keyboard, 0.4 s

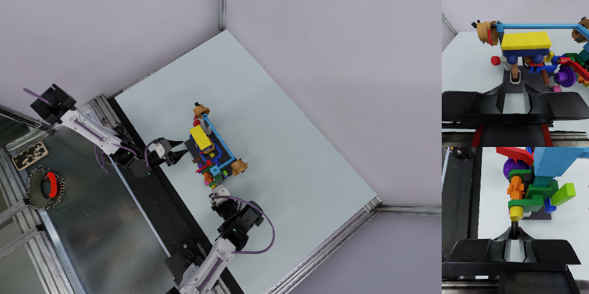R -15 856 37, -47 49 73, 83 -2 55, 16. L -156 819 223, 82 15 55, 55 1 -83, 36. Camera 955, 0 97 26, 100 0 0

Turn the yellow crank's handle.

R> r1 x16
